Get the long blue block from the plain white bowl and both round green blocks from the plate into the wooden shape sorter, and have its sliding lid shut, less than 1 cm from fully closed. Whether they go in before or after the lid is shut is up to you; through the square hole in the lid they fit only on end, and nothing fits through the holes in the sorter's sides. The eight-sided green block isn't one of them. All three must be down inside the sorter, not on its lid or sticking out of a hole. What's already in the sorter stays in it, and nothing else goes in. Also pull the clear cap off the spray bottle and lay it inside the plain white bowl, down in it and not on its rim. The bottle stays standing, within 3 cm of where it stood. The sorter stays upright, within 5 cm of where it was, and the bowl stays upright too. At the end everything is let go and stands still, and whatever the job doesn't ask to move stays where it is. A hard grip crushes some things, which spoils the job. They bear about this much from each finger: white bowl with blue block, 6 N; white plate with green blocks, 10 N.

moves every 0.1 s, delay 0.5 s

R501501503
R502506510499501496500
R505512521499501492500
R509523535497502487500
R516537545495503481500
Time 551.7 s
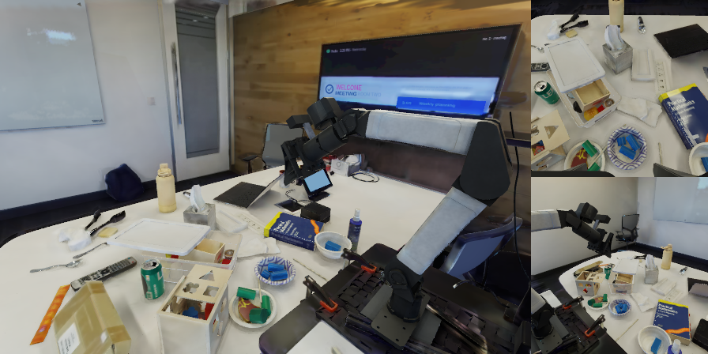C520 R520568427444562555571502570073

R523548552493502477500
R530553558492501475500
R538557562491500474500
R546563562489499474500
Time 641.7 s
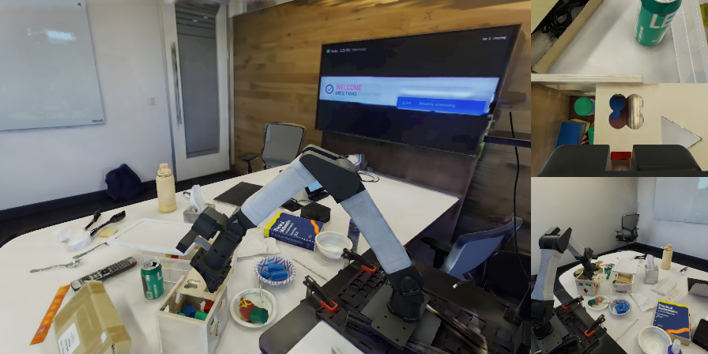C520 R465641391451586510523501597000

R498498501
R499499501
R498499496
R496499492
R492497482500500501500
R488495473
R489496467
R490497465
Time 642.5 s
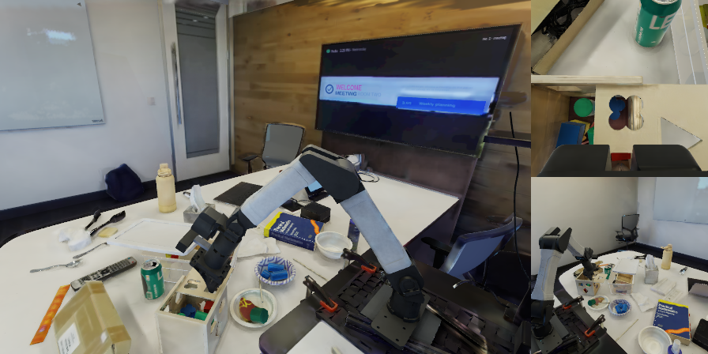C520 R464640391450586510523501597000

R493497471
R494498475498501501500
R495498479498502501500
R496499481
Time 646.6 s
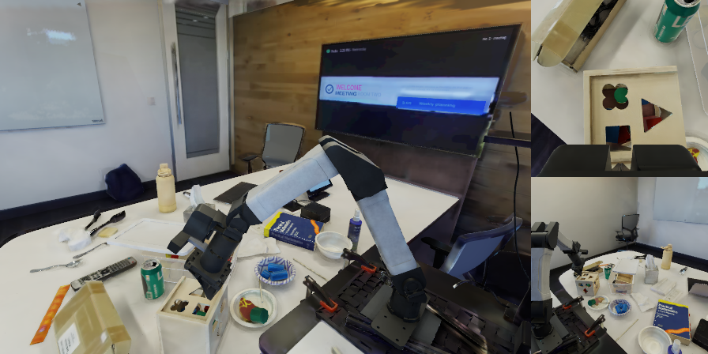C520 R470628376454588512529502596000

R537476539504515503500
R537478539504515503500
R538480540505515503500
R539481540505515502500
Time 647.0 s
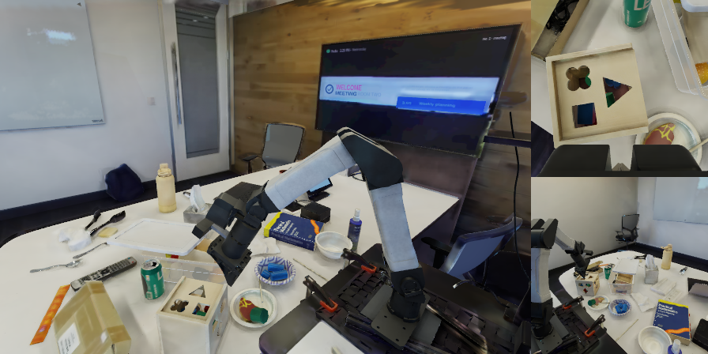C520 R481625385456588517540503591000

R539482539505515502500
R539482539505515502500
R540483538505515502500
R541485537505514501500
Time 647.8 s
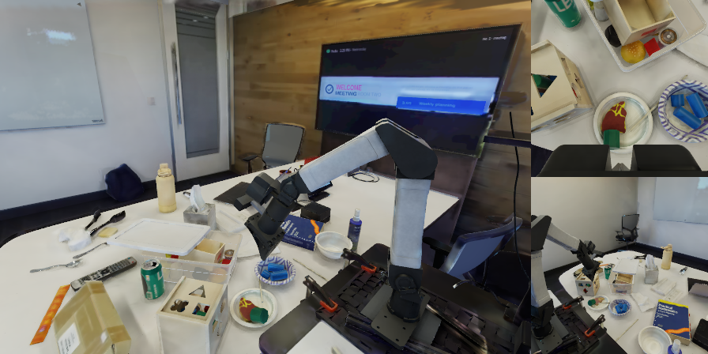C520 R502619404461588527563504578000

R542486533505511500500
R542487532504511500500
R539484533505510500500
R537482534506510501500
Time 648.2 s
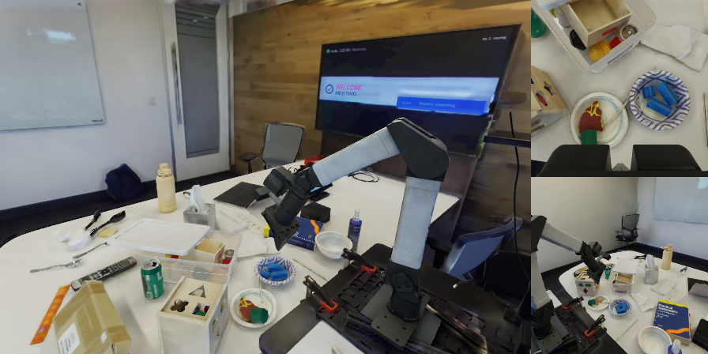C520 R512617413465588533573504568000

R535478536507510502500
R525477529507507502500
R526481528506507501500
R529483532505508500500
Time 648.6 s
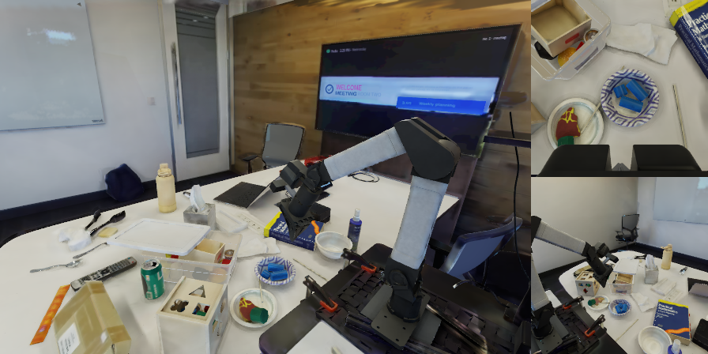C520 R523616423470587538582503557000

R536486537505510499500
R539486539505510499500
R540488536504510498500
R540488535504510498500
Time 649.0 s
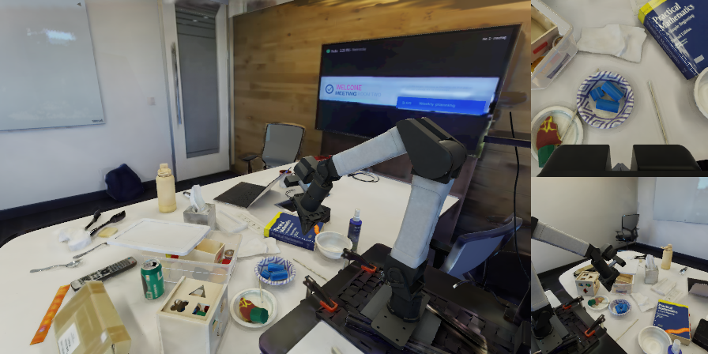C520 R533615431475588541588503548000

R540486536504510498500
R540486536504510499500
R541486536504510498500
R542487535504510498500
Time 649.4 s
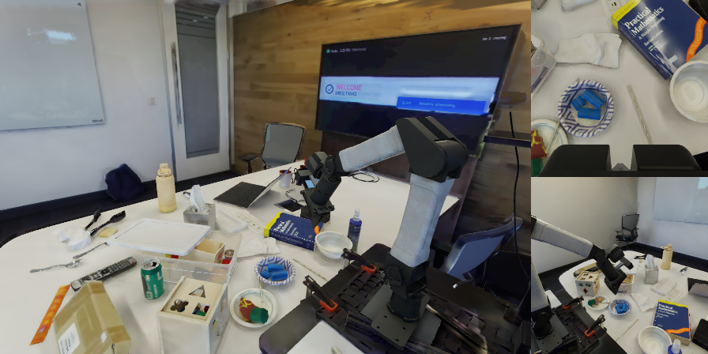C520 R542613440479587544593504537000

R542487535504510498500
R542487534504511498500
R543488534504510497500
R543488533503510497500
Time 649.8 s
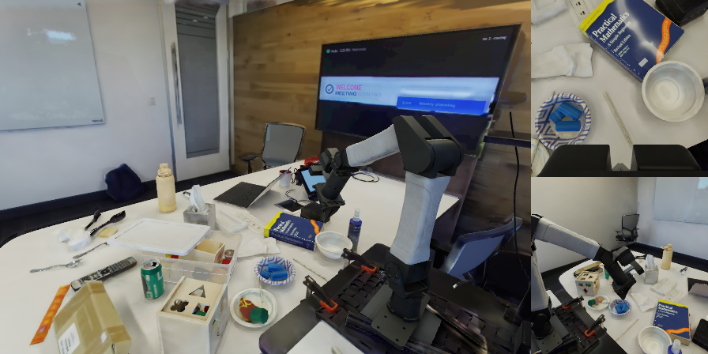C520 R555612451486588546597504523000

R544488533503510497500
R545488533503510497500
R546489533504509497500
R546489532504509497500
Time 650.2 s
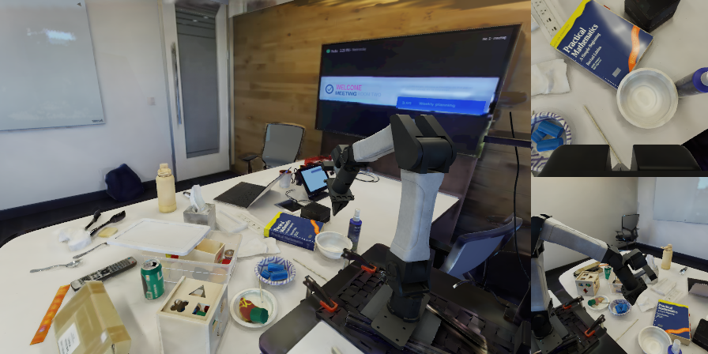C520 R566611461491587548599504512000

R546490531503508497540
R543490529503508497540
R539490525503506497534
R534491520502505497513
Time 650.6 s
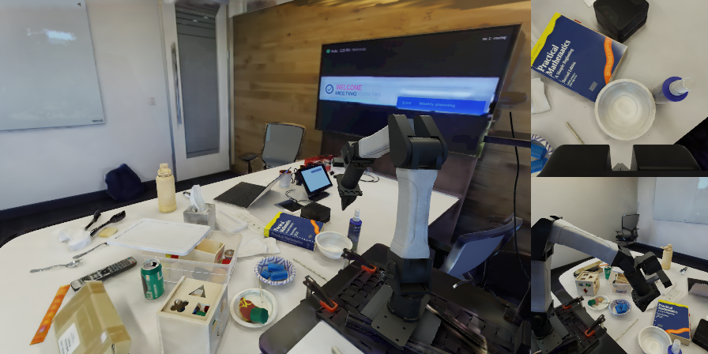C520 R576610469496587548600504502000

R527491515502503497500
R525491513503503497500
R524491512502503497500
R524491511502503497500
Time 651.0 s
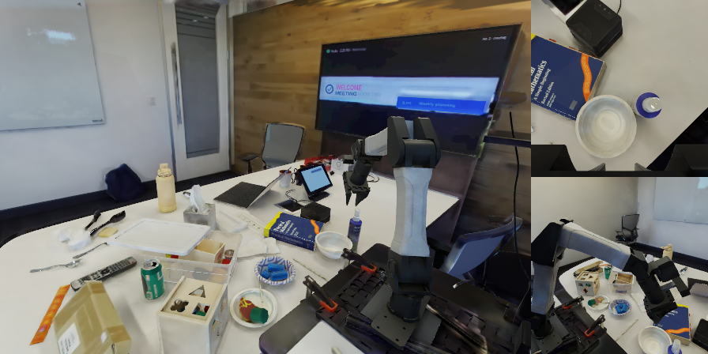C520 R588610479501587549600504492045

R524492511502503496500
R523492509502503496500
R523492509502503496500
R523492508502503496500
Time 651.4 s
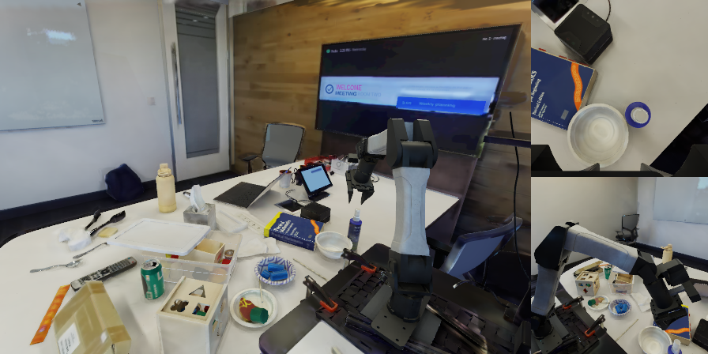C520 R591610483502587549599504489045

R524492508502503496500
R521492506502502496500
R519492504502502496500
R517493503502501496500
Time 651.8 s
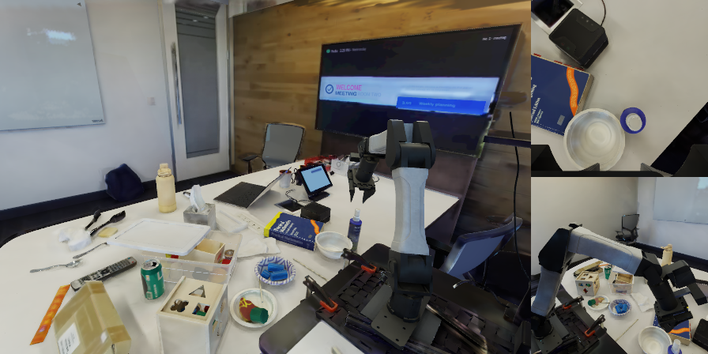C520 R594610485503587549599504487045

R517493503502501496500
R517492503502501496500
R517493503502502497500
R515493503502502497500
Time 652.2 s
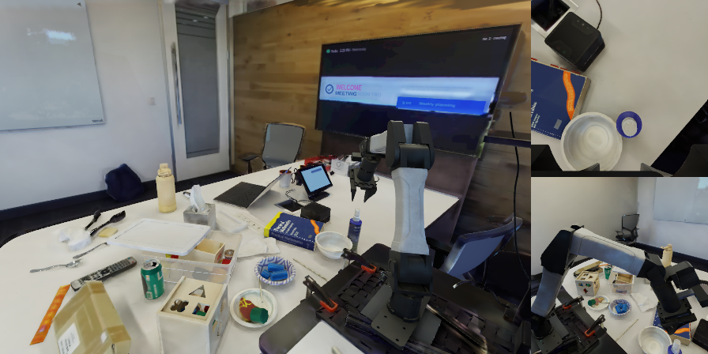C520 R596609487503587549599504486045

R509496501
R504498501
R502498501
R502498500
hold
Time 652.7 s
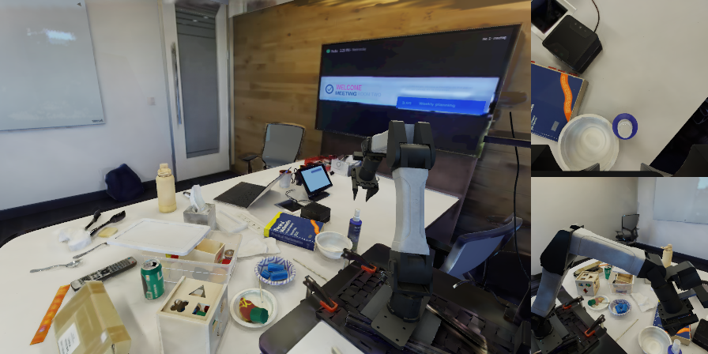C520 R599608488505587550599503485045

hold
hold
hold
hold
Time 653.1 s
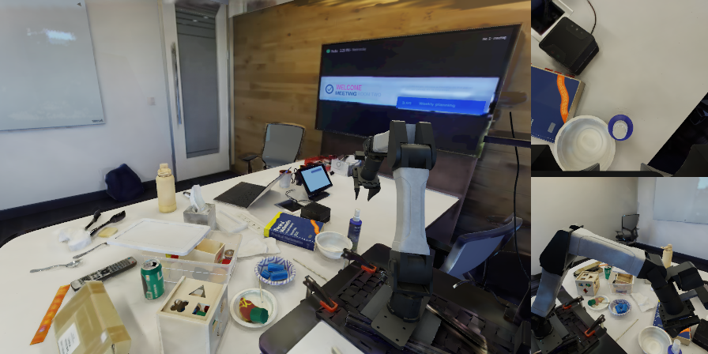C520 R600608488505587550599502485045

hold
hold
hold
R500509508
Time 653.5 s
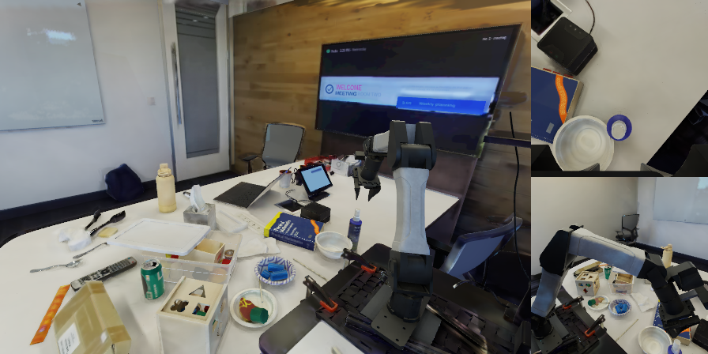C520 R600608488506586550599502485045

R501520515
R501531520
R501538517497499501500
R500537513496499501500
R499525509
R499518507
R499515506
R498518504
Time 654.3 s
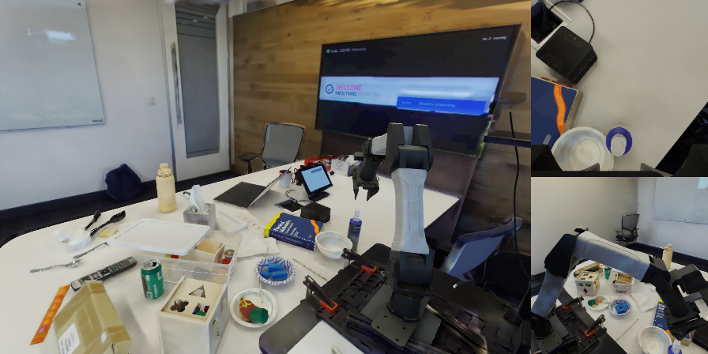C520 R601614494506585552599502485045

R498518501
R497519498
R497519497
R497521496497499500500
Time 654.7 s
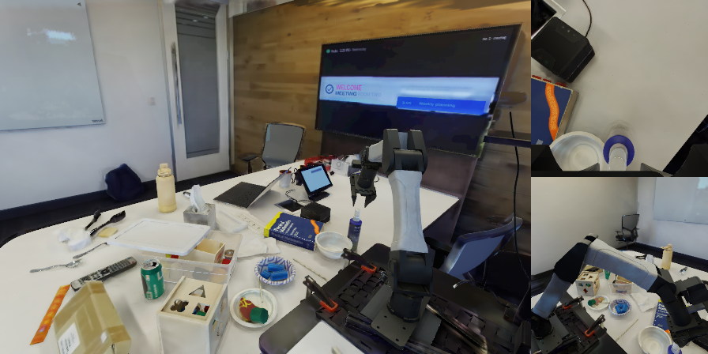C520 R601619496506585552599502485045

R497524494496499501500
R497528491495500501500
R496529488493500501500
R496527487493499501500
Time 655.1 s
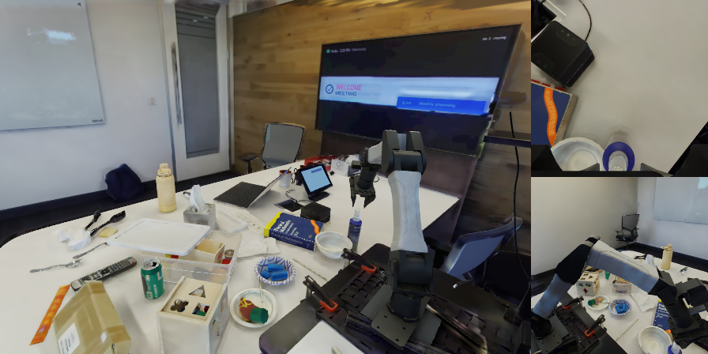C520 R602621498507585553599502485045

R496523488494500501500
R497521489494500501500
R497520489494500501500
R497519490494500501500
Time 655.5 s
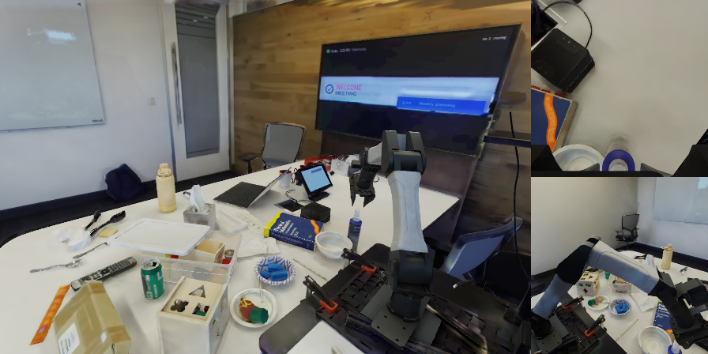C520 R602622499507583555599502485045

R497518490495500501500
R498513492496500501500
R499506496
hold
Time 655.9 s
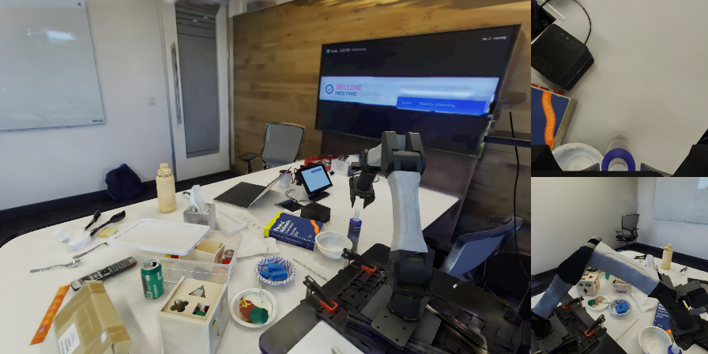C520 R602623499507584554599502485045

R500498501
R500498501
R499498501
R499498501
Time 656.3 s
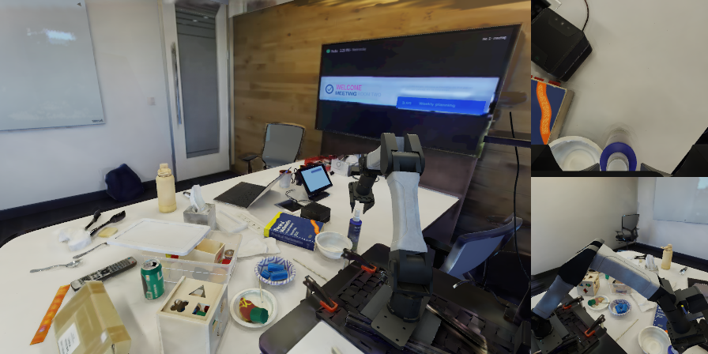C520 R601628496506586550599502485045

R500498501
R500498501
R500498501
R499498501
R500498501
R500498501501500500495
R500498501501500500495
R499498501501499500492
R500498501501499500492
R500498501500500500495
R500498501500500500492
R500498501501500500492
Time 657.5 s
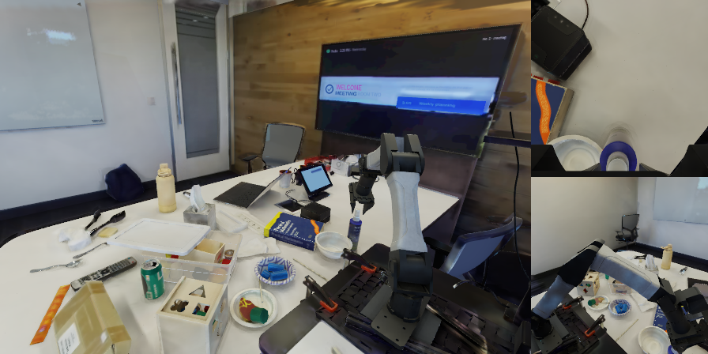C520 R601628496506586550599502485039

R500498501501500500492
R500498501500500500492
R500498501500500500495
R500498501501500500492
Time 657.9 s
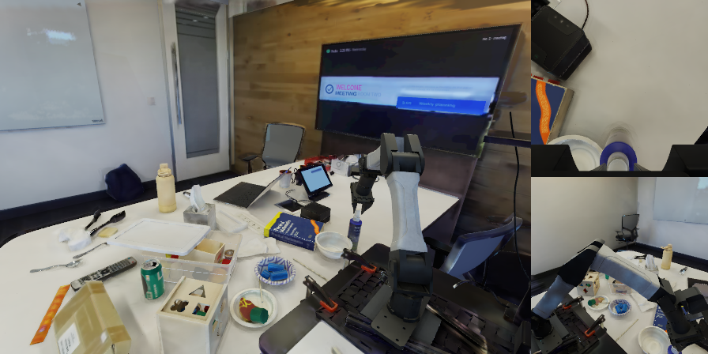C520 R601628496506586550599502485027

R500498501501500500495
R500499501500500500495
R501486506503500499506
R502474512506500499500
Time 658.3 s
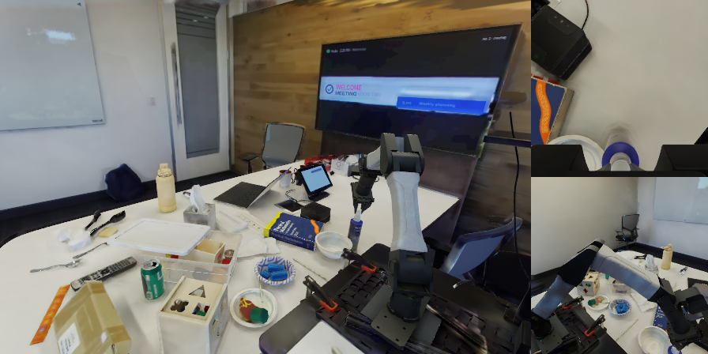C520 R601628496506586550599502485020

R502468512507500499500
R502463512508500499500
R502464509507500499500
R501463507506500499500
